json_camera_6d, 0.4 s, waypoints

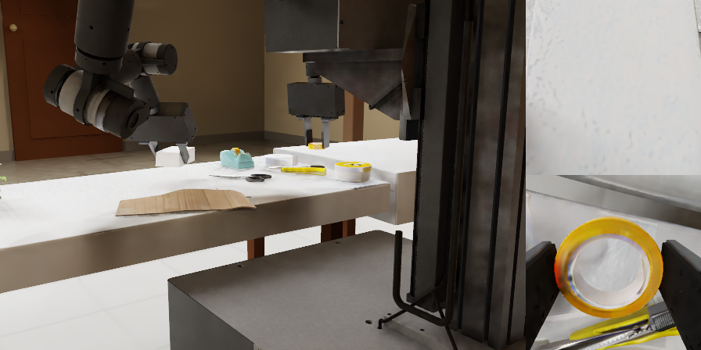R 148 -90 1471, 6 96 26, 74 13 -66, 47. L -219 -45 1312, 16 63 76, 97 4 -24, 59. Camera 265, 0 -98 -19
{"right": {"position": [0.148, -0.090, 1.471], "rotation": [0.670, -0.238, 0.703, 0.740, 0.132, -0.660], "gripper": 0.047}, "left": {"position": [-0.219, -0.045, 1.312], "rotation": [0.178, -0.772, 0.610, 0.971, 0.039, -0.235], "gripper": 0.059}}

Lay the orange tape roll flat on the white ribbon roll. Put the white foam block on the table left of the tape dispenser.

{"right": {"position": [0.105, -0.095, 1.488], "rotation": [0.251, -0.308, 0.918, 0.968, 0.062, -0.244], "gripper": 0.040}, "left": {"position": [-0.198, -0.047, 1.360], "rotation": [0.126, -0.768, 0.628, 0.985, 0.024, -0.169], "gripper": 0.052}}
